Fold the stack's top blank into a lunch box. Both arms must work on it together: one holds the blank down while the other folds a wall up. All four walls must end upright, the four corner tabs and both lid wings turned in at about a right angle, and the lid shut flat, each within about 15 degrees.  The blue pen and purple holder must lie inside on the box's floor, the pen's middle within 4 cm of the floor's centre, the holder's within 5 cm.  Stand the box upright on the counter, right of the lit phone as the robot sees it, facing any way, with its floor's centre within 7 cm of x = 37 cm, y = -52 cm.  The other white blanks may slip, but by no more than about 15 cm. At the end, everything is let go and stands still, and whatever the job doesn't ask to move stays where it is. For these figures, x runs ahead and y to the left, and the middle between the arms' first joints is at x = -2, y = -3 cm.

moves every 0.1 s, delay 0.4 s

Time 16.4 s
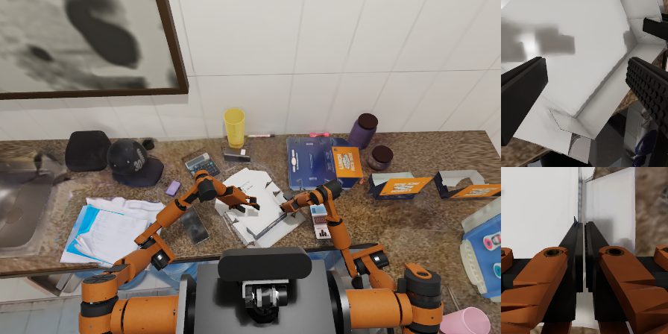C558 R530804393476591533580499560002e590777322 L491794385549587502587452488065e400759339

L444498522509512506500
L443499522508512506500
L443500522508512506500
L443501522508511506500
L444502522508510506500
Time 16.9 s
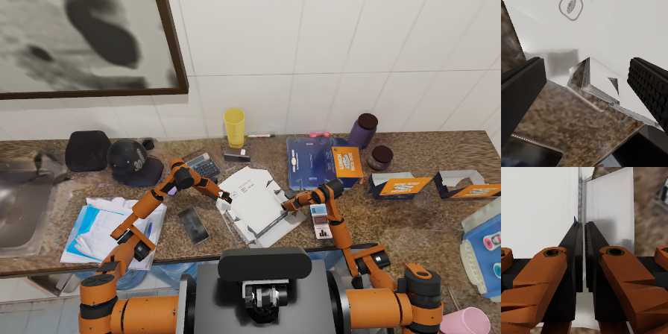C558 R531804394476591533580499560002e591777322 L461793396539592507585468458065e382751342

L444503522507509506500e474491491
L444504522507509505500e476493490
L444504522507509505500
L444504522507508505500
L446504520506508505500
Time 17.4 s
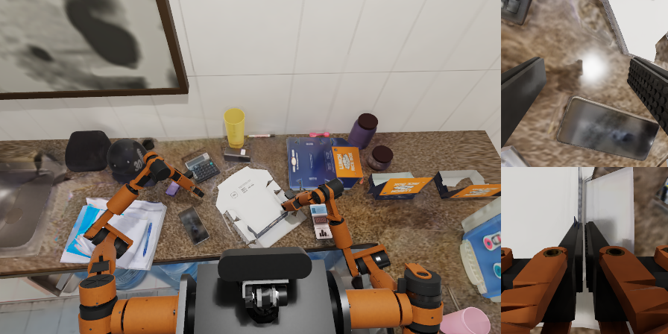C558 R531804394476591533580499560002e591777322 L431793407530595513576484437065e365743339

L459503515504506503500
L471502511503504502500
L486501506502502501500
L497500502
hold
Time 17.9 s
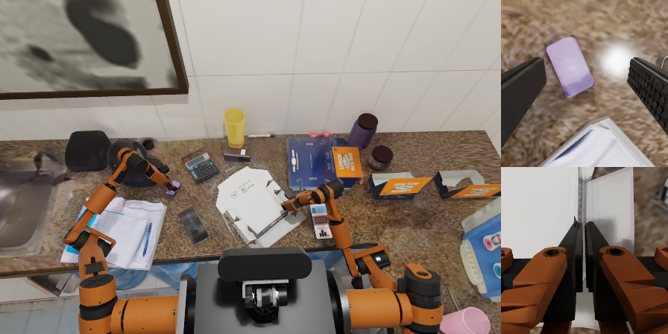C558 R531804394476591533580499560002e591777322 L403796416524595518566498425065e354739334

hold
L501502499500496500500
L503504499500492500500
L505507499500486500500
L506509498500481500500
L507511498500481501500
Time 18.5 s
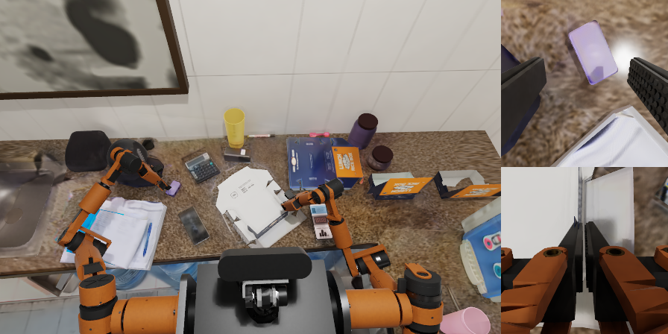C558 R531804394476591533580499560002e591777322 L400795418523595520566500425065e352738333

L507513499500482501500
L507518501500487500500
L506523503500492500500
L505523505500496500500
L504521505
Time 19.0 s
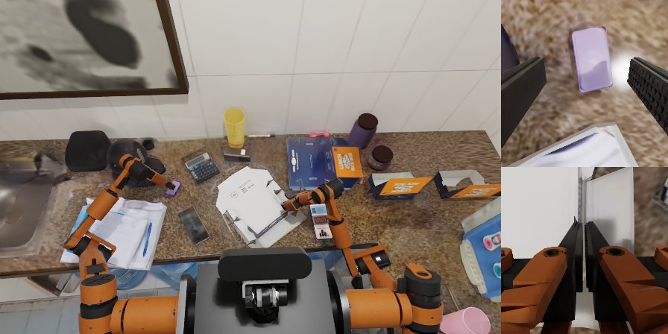C558 R531804394476591533580499560002e591777322 L403800417515595527587501450065e355744331

L503514504
L502508502e507506499
L501504501e505505499
hold
hold
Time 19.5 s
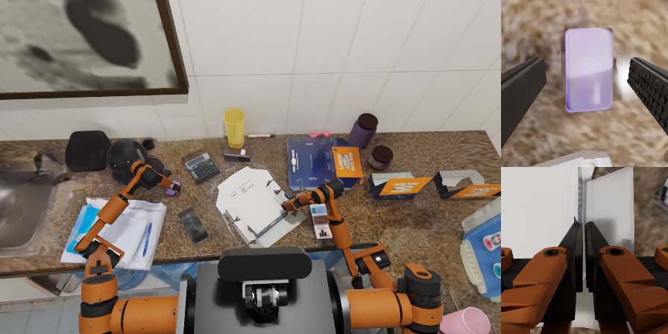C558 R531804394476591533580499560002e591777322 L405810419513595528590500457065e360749330

hold
L500500500500499500465
L500500500500499500465
L500500500500500500474
L500500500500500500491
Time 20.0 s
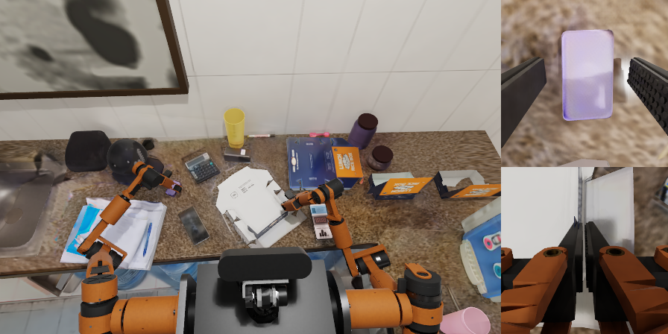C558 R531804394476591533580499560002e591777322 L406811420513595528590500457065e361751330

L500500500500500500491
L500500500500500500491
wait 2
L500497500
L501494499
L504482496
L507471494
L517468491500503500490
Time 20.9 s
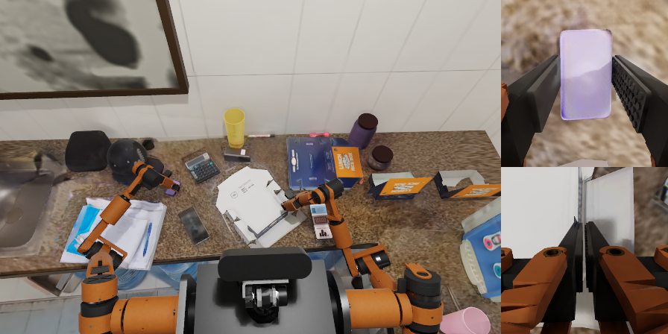C558 R531804394476591533580499560002e591777322 L405811420513595528590501457040e362750330

L525469487500505500490
L538478481500507500490
L549486478500510500490
L555491476500511500490
L556493475500511500490e531510509
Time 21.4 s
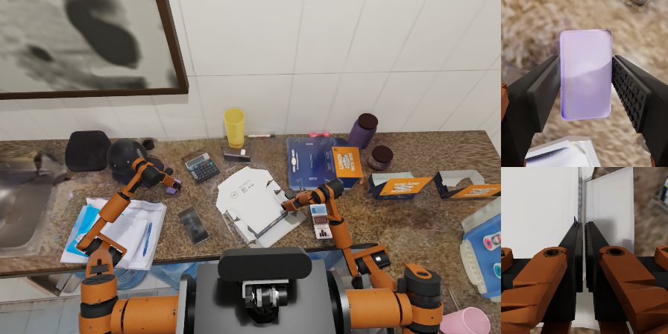C558 R531804394476591533580499560002e591777322 L412799415513595527589500454040e364749333

L557494475500511500490e535511509
L558495475500510500490
L558496475500509500490
L558496476501509500490
L558497476501508499490
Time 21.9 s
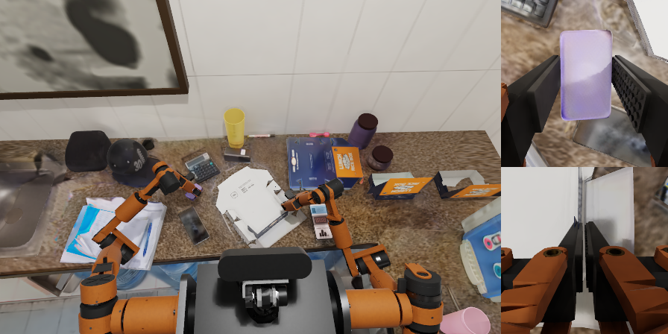C558 R531804394476591533580499560002e591777322 L440794404518595524579500438040e376751339

L558499476500507499490
L558499476500506500490e557512496
L559499476500506500490e561513492
L560500475499506500490
L558501476500506500490
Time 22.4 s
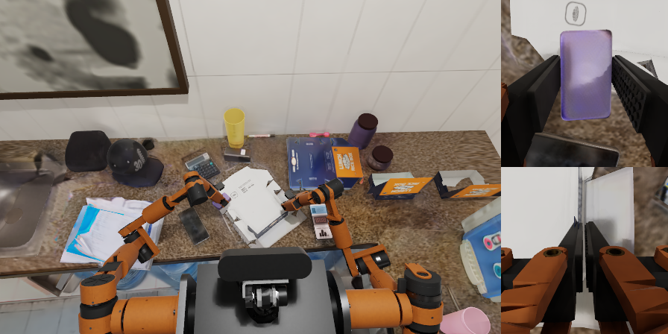C558 R531804394476591533580499560002e591777322 L471792392523595521568500427040e397754343

L548507480500505500490e541506488
L540513483500504500490e534509484
L526523488
L515530493
L507529496
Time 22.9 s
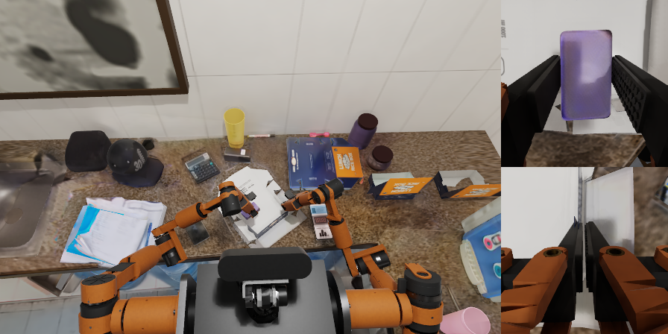C558 R531804394476591533580499560002e591777322 L501793382524595519561501420040e420757342

L504525497e504516480
L502517498e506514481
L502510497
L501503499
hold
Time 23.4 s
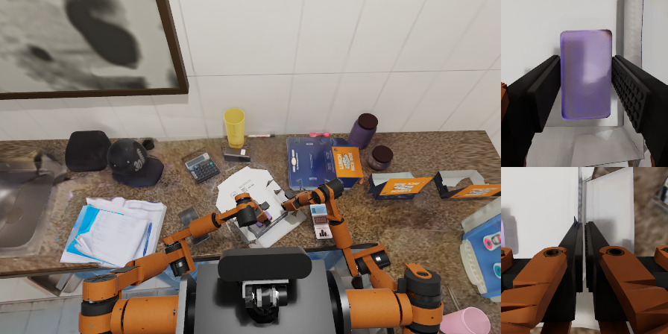C558 R531804394476591533580499560002e591777322 L508806379524595519559501419040e428762335

hold
hold
L500500500500500500514
L500500500500500500510
L500500500500500500508
hold
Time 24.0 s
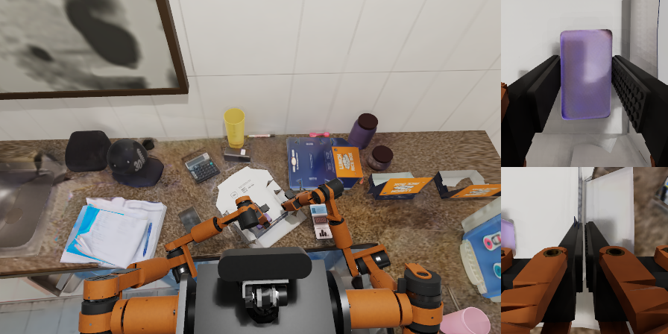C558 R531804394476591533580499560002e591777322 L509808378524595519560501420040e429765332

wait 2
L499495500
L498490499
L495476498
L492464498
L480466502499496500500e502494505
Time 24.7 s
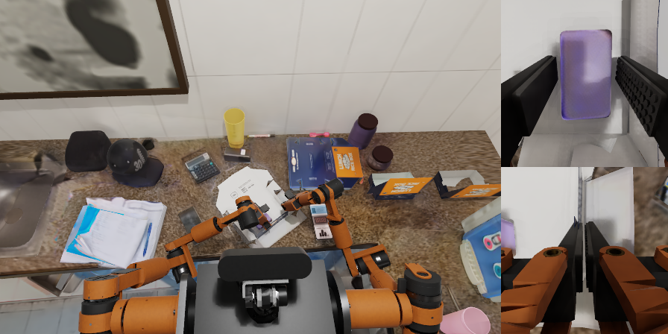C558 R531804394476591533580499560002e591777322 L509808378524595519560501420049e429765332

L469473506499494500500e495497505
L456483510498491501500
L447491513497489502500
L442495514497488502500
L441496515497488502500
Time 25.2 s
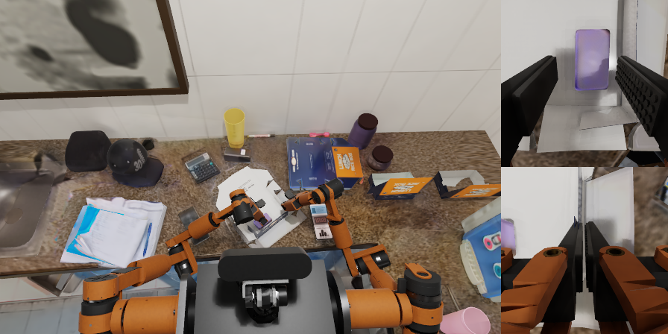C558 R531804394476591533580499560002e591777322 L501794378524595519563500422049e428763334

L441497515497488502500
L441496514497488502500e465497506
L441497510497488502500e466498504
L440498508497488502500
L442499502496487502500
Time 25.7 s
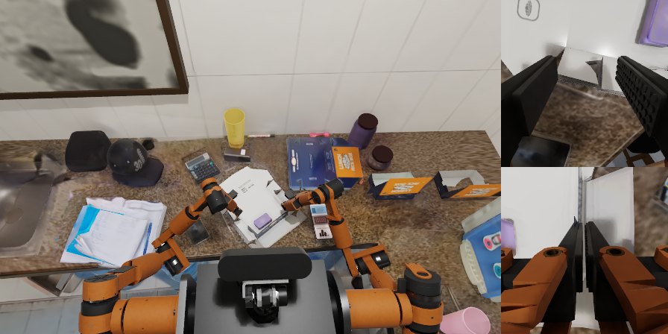C558 R531804394476591533580499560002e591777322 L471790384517597518578498438049e415763336

L442500497496487502500
L443502490497488502500
L444504484497488502500
L444506479497488502500
L444506477497487502500
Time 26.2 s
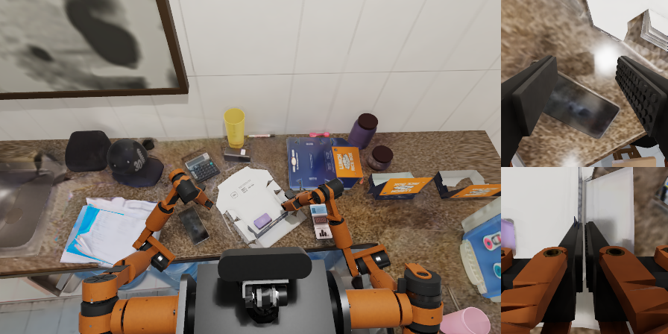C558 R531804394476591533580499560002e591777322 L440788386510598515590497457049e403765334

L449507472496485500500e611509477
L445509464494483500500e584493489
L444509464494483501500e547488499
L449506472496484501500
L462504482498489501500
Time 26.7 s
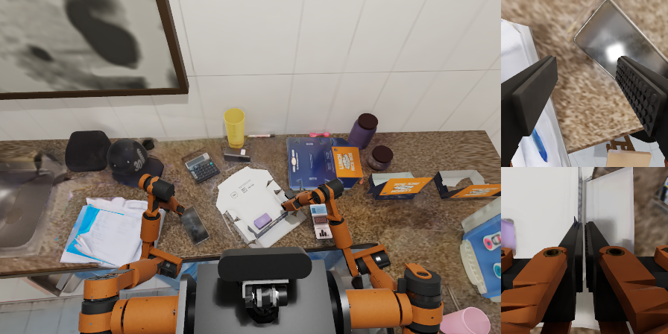C558 R531804394476591533580499560002e591777322 L412790377504599512597499475049e412770326

L473502488498493501500
L487501494499497500500e487503501
L496500499e492503499
hold
hold
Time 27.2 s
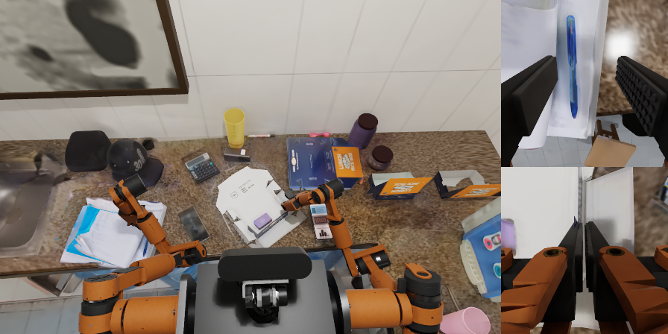C558 R531804394476591533580499560002e591777322 L389794363500600506600500498049e430767326

hold
hold
L499506497500500500473
L497511494500501500473
L497520490500501500482
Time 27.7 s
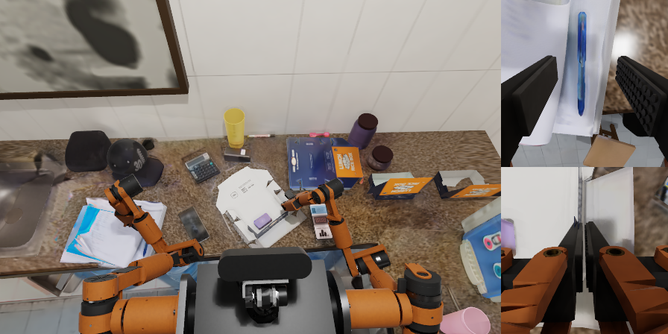C558 R531804394476591533580499560002e591777322 L388793363500600506600500498049e429767326

L496527488
L498527490
L499525494499501500500
L499518498e490515481
L500513499e486514483
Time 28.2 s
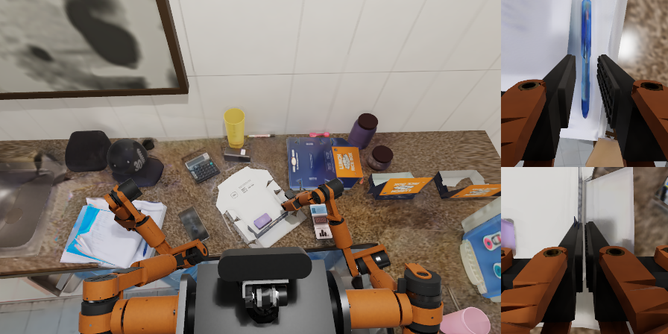C558 R531804394476591533580499560002e591777322 L386801359500600506600500497020e433768322

L499508499
L500504499
hold
Le494504496
Le494504496
